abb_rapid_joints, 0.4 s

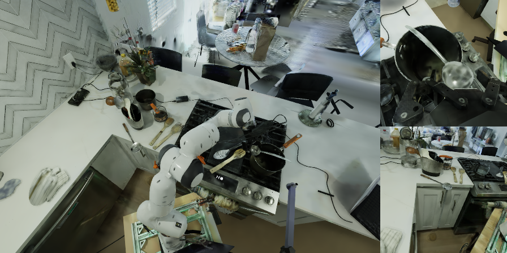R joints -38 23 -28 -86 -28 99 -79, 172 -622 195, -62 -18 -76, -33 94 5, 85. Camera -124 -105 1097, 54 -18 -82, -31 -95 0
MoveAbsJ [-38.1,23.4,-27.5,-86.4,-28.2,98.6,-78.7], vmax, fine, tool0;
g_MoveTo 84.8;

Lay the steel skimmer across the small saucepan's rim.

MoveAbsJ [-37.8,23.3,-27.1,-82.6,-27.8,94.6,-80.3], vmax, fine, tool0;
